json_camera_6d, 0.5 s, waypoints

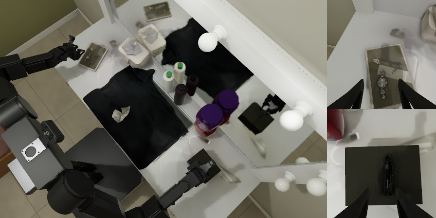R 203 315 1187, 38 -1 93, 58 78 -23, 39. L -522 -373 1401, 41 -40 82, 83 54 -15, 52. Camera 1367, 0 -29 -96
{"right": {"position": [0.203, 0.315, 1.187], "rotation": [0.720, -0.625, -0.303, 0.582, 0.781, -0.227], "gripper": 0.039}, "left": {"position": [-0.522, -0.373, 1.401], "rotation": [0.382, -0.741, -0.552, 0.827, 0.540, -0.153], "gripper": 0.052}}

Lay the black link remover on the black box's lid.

{"right": {"position": [0.196, 0.310, 1.144], "rotation": [0.701, -0.630, -0.334, 0.587, 0.776, -0.231], "gripper": 0.040}, "left": {"position": [-0.522, -0.373, 1.401], "rotation": [0.382, -0.741, -0.552, 0.828, 0.540, -0.153], "gripper": 0.052}}
